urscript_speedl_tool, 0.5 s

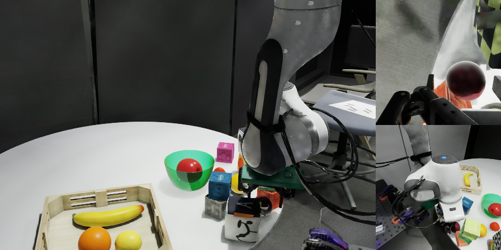R 200 530 833, 4 97 22, -98 -1 22, 77. Camera 570, 0 35 94, 100 0 0

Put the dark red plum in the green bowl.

speedl(in_tool([0.000, 0.000, 0.019, 0.00, 0.00, 0.00]), a=5)
rq_move(33)
